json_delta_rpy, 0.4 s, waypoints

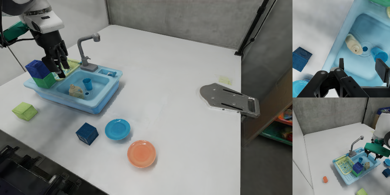R 505 129 205, 0 -1 -100, 87 49 -1, 57. Camera 205 -344 543, 64 27 -72, 40 -91 2

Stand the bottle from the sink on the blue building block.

{"arm": {"position": {"x": 3.5, "y": -2.9, "z": -24.2}, "rotation": {"roll": 0.5, "pitch": 0.3, "yaw": 4.8}}}
